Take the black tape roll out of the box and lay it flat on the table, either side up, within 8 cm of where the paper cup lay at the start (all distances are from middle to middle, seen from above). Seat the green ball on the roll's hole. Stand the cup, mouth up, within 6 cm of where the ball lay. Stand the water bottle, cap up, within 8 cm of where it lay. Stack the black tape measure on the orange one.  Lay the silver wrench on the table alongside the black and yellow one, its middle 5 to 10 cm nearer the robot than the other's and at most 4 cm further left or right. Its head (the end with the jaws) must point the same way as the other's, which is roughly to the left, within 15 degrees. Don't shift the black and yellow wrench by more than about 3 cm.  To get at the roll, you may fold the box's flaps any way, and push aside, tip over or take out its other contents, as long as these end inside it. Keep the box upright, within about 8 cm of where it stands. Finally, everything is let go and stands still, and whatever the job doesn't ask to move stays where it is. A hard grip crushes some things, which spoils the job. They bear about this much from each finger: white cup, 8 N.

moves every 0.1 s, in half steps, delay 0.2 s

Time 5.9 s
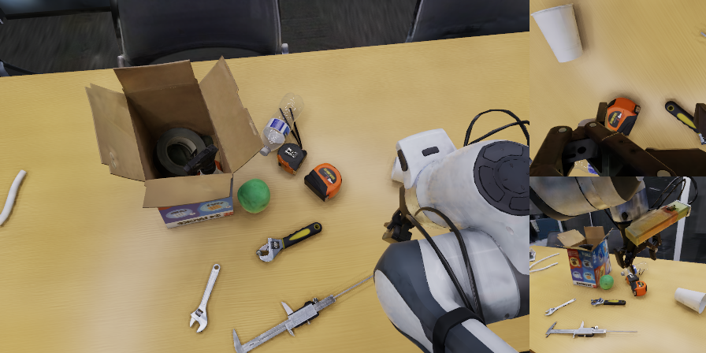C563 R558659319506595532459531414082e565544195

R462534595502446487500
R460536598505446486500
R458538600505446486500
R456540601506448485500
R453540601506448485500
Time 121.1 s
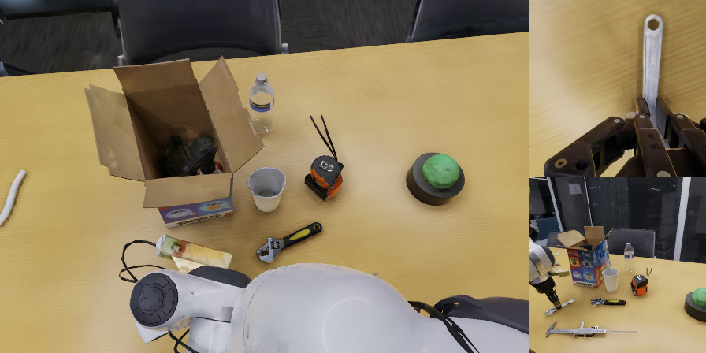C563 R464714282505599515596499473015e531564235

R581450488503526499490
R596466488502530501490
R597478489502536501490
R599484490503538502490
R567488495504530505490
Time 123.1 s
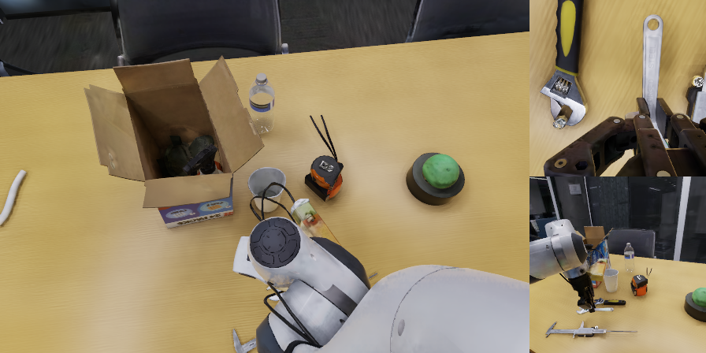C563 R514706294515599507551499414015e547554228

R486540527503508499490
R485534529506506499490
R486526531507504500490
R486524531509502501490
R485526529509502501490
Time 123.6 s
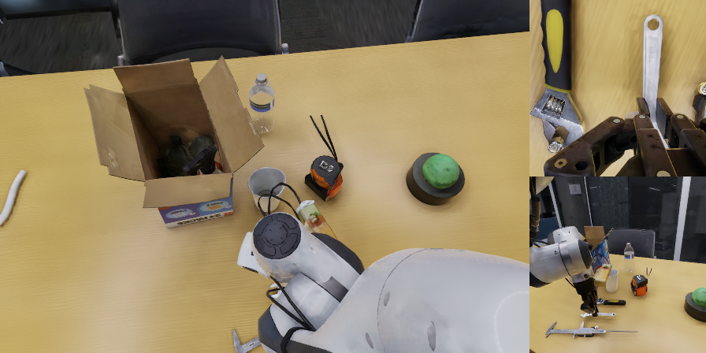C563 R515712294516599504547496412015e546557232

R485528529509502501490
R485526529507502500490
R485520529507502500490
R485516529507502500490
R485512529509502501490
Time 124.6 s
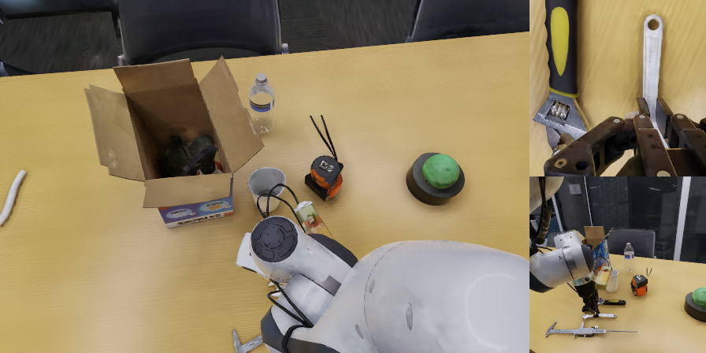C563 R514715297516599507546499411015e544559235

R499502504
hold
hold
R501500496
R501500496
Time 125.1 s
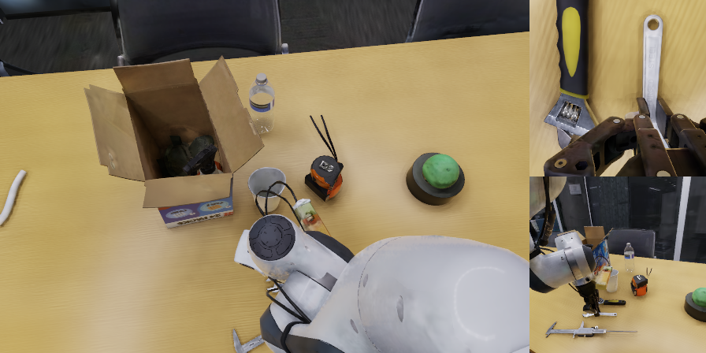C563 R513716298515599508546500411015e544560236

R501500496
R501500496
R501500496
R501500496
R501500496
R501500496
R501500496
R502500497
R501500496
R501500496
R502500497
R502500497
R501498496498500499540
R501496496498500499540
R502462497498500499540
R500426500500500500540
R506386499500500500540
R515356496499500497540
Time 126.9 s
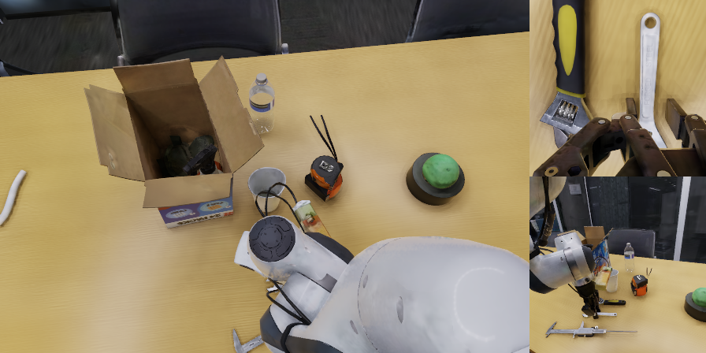C563 R512715298514599507545500411044e545558234

R526336486499498497534
R533328476499498497525
R530372474499496497515
R526416476498496496506
R519458479
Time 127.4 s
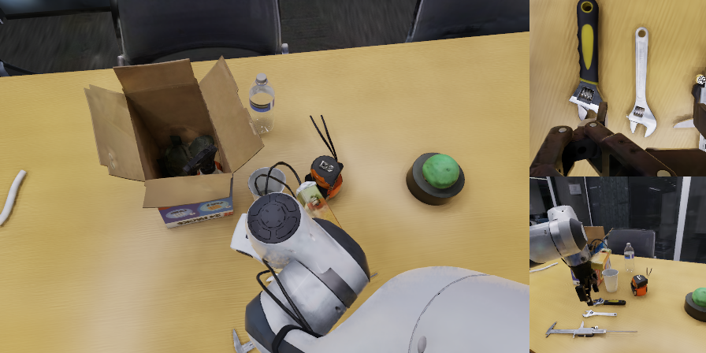C563 R513691298514599508545501410089e549550220

R513482485
R510490490
R508488496
R506486499
R503486502
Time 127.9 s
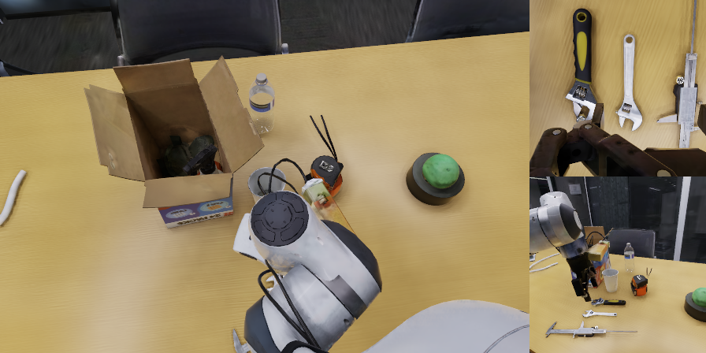C563 R515688296515598508545500411088e552547213

R501488503
R498492503
R498496503
hold
R498502503
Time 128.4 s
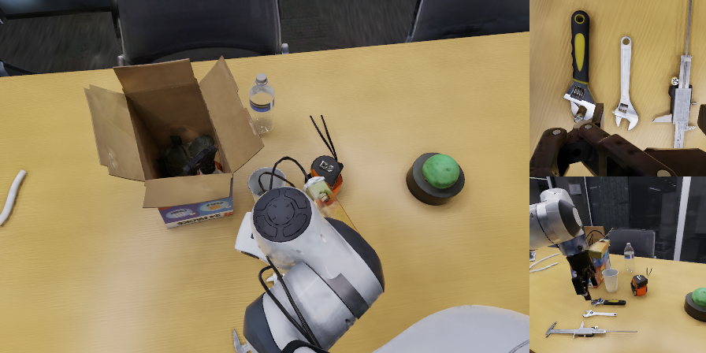C563 R516686295516598507546499411088e552547212

R498502503
R498502503
R499502502
R499504502
R499504502
R499504502
R499504502
R499504502
R499504502
R499504502
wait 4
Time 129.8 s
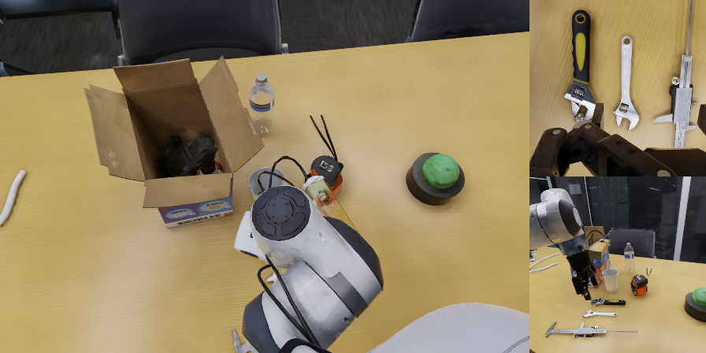C563 R515686295516599507546499411088e552547212

hold
hold
hold
hold
hold
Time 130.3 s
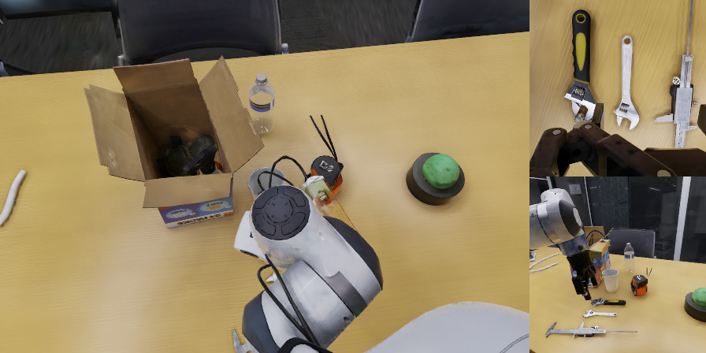C563 R515686296516599507546499411088e552547212

hold
hold
hold
hold
hold
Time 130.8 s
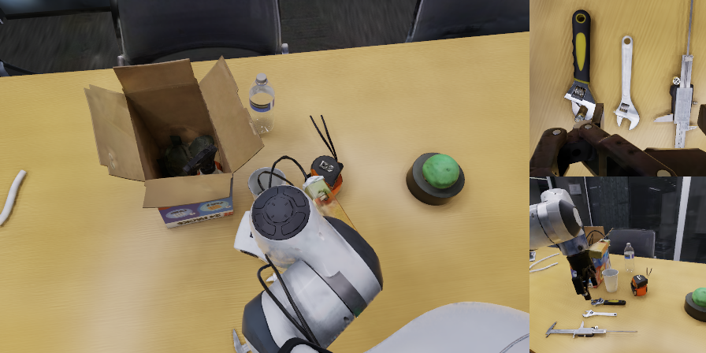C563 R515686296516599507546499411088e552547212

hold
hold
hold
hold
hold
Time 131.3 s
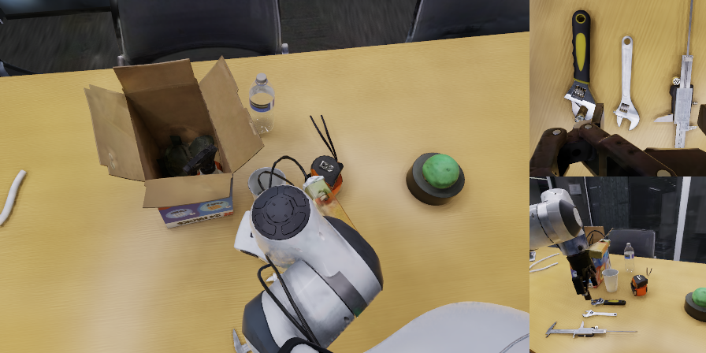C563 R516686296516599507546499411088e552547212

done
